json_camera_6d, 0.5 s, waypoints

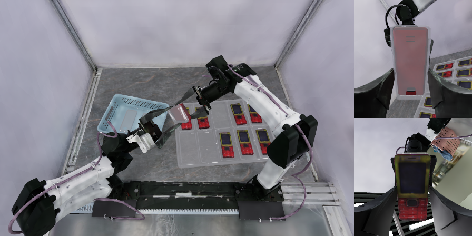R 21 -27 629, -85 48 22, 51 85 11, 55. L -14 -3 611, 85 -47 -23, 50 85 14, 60. Camera 857, -3 -50 -87
{"right": {"position": [0.021, -0.027, 0.629], "rotation": [0.135, -0.209, 0.969, 0.508, 0.854, 0.114], "gripper": 0.055}, "left": {"position": [-0.014, -0.003, 0.611], "rotation": [-0.135, 0.233, -0.963, 0.504, 0.853, 0.136], "gripper": 0.060}}

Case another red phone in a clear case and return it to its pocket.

{"right": {"position": [0.001, -0.015, 0.619], "rotation": [0.104, -0.206, 0.973, 0.504, 0.854, 0.127], "gripper": 0.040}, "left": {"position": [-0.002, -0.014, 0.609], "rotation": [-0.139, 0.239, -0.961, 0.508, 0.850, 0.138], "gripper": 0.044}}
